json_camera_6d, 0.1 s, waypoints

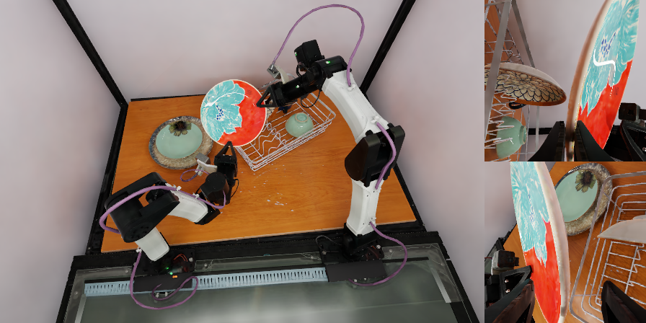R 72 -185 809, -78 25 57, 52 -23 82, 49. L -40 -51 833, 13 -88 45, -2 -46 -89, 5. Camera 883, -3 -52 -86
{"right": {"position": [0.072, -0.185, 0.809], "rotation": [-0.335, -0.941, -0.044, 0.522, -0.225, 0.823], "gripper": 0.049}, "left": {"position": [-0.040, -0.051, 0.833], "rotation": [-0.992, -0.102, 0.079, -0.024, -0.456, -0.890], "gripper": 0.005}}

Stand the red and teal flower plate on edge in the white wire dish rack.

{"right": {"position": [0.062, -0.187, 0.810], "rotation": [-0.325, -0.943, -0.075, 0.534, -0.248, 0.808], "gripper": 0.049}, "left": {"position": [-0.040, -0.051, 0.833], "rotation": [-0.990, -0.109, 0.085, -0.026, -0.454, -0.890], "gripper": 0.000}}
